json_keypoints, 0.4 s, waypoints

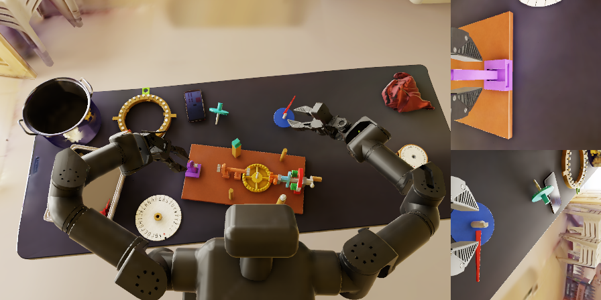R 610 -199 135, 51 59 -62, 83 -54 16, 44. L 425 243 94, -7 -50 -86, 99 -13 0, 38. Camera -47 52 1351, 39 2 -92, 1 -100 -2
{"right": {"points": [548.5, -269.9, 209.9, 582.9, -181.4, 129.7, 636.1, -215.9, 140.2]}, "left": {"points": [432.5, 302.9, 197.6, 453.1, 239.0, 94.1, 396.1, 246.4, 94.1]}}

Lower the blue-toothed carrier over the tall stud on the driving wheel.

{"right": {"points": [574.8, -241.3, 179.3, 606.3, -152.6, 98.4, 660.1, -184.7, 109.1]}, "left": {"points": [432.6, 302.9, 197.6, 453.6, 238.9, 94.1, 395.7, 246.4, 94.2]}}
